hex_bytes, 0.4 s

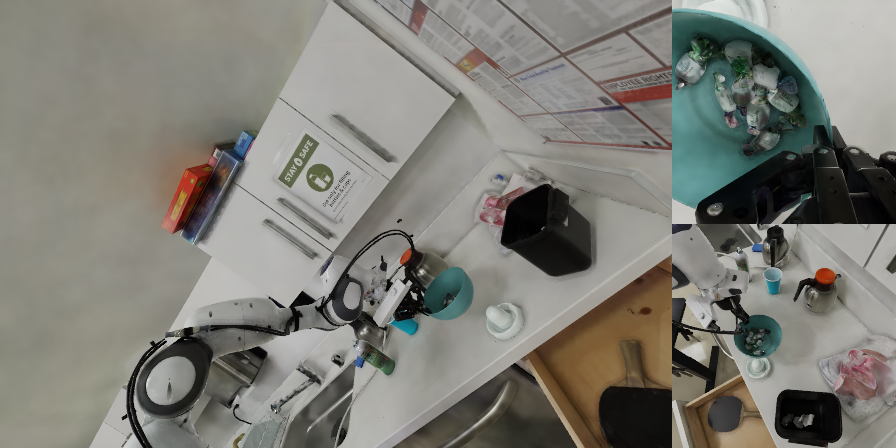R -128 434 791, 15 98 14, -99 14 9, 4. Camera 597, -9 7 99, 59 81 0

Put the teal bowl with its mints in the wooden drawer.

A407C97B27FD809801FE5
